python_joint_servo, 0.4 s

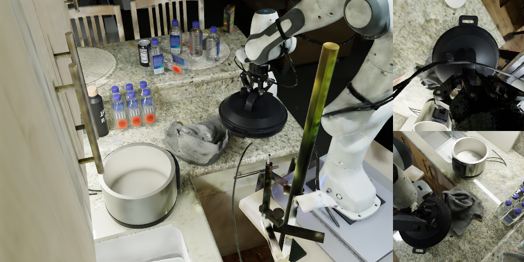R joints -4 -10 10 -150 6 140 -119, 421 43 223, -1 2 -100, -86 -51 0, 29. Camera -493 853 1100, 64 -38 -66, -51 -86 -1
arm.servo_j([-0.069, -0.182, 0.166, -2.611, 0.102, 2.435, -2.082])
arm.gripper.move(0.029)

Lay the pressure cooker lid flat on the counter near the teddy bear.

arm.servo_j([-0.137, -0.136, 0.110, -2.652, 0.054, 2.529, -2.098])
arm.gripper.move(0.000)
